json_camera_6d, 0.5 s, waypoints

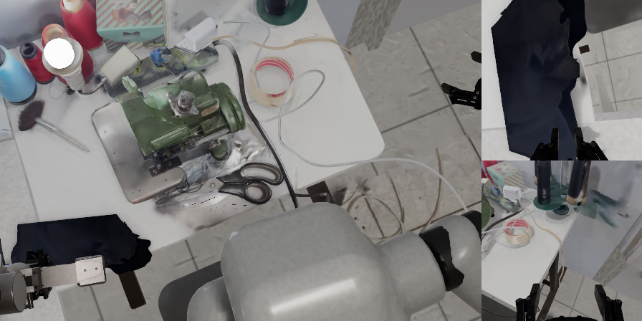R 375 -147 1160, -58 -41 70, 69 -70 15, 70. L -361 208 1291, 5 6 100, 14 99 -7, 21. Camera 1333, 0 -25 -97
{"right": {"position": [0.375, -0.147, 1.160], "rotation": [-0.432, -0.578, -0.692, 0.694, -0.704, 0.155], "gripper": 0.070}, "left": {"position": [-0.361, 0.208, 1.291], "rotation": [0.989, -0.145, -0.036, 0.142, 0.987, -0.070], "gripper": 0.021}}

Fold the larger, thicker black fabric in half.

{"right": {"position": [0.375, -0.147, 1.160], "rotation": [-0.432, -0.578, -0.692, 0.694, -0.704, 0.155], "gripper": 0.070}, "left": {"position": [-0.360, 0.196, 1.239], "rotation": [0.989, -0.145, -0.034, 0.142, 0.987, -0.076], "gripper": 0.040}}
